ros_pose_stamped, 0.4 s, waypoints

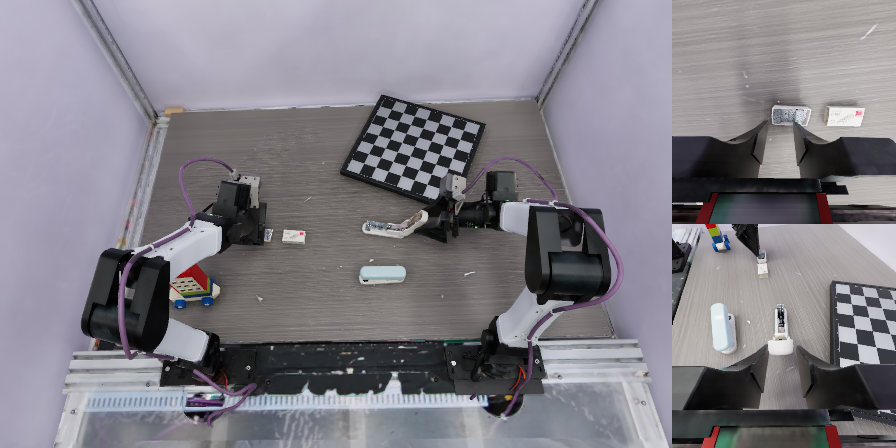R 309 -175 73, 22 94 -25, 97 -23 -1, 43. L 312 233 32, 57 -5 -82, -12 -99 -2, 39. Camera -176 -5 948, 48 3 -87, -1 -100 -4
right_pose: {position: {x: 0.3094, y: -0.1746, z: 0.0726}, orientation: {x: -0.621, y: -0.488, z: -0.478, w: 0.384}}
right_gripper: {position: 0.0431}
left_pose: {position: {x: 0.3118, y: 0.2328, z: 0.0321}, orientation: {x: 0.953, y: -0.059, z: 0.297, w: 0.007}}
left_gripper: {position: 0.0389}

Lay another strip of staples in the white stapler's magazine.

right_pose: {position: {x: 0.3094, y: -0.1746, z: 0.0726}, orientation: {x: -0.620, y: -0.488, z: -0.478, w: 0.384}}
right_gripper: {position: 0.0436}
left_pose: {position: {x: 0.3293, y: 0.2271, z: 0.0519}, orientation: {x: 0.941, y: -0.055, z: 0.334, w: 0.018}}
left_gripper: {position: 0.0392}
